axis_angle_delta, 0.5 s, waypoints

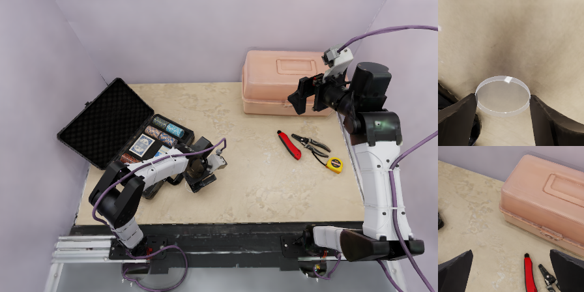R 374 -240 394, 85 39 -37, 42 -91 -1, 90. L 237 114 19, 7 -13 -99, -87 -50 1, 61. Camera -83 7 925, 47 0 -88, -1 -100 -1

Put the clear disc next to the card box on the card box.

right position: 0.0 0.0 0.0
left position: 2.0 2.0 10.6; rotation: -0.34 -0.94 -0.07 2.2; gripper: 2.0
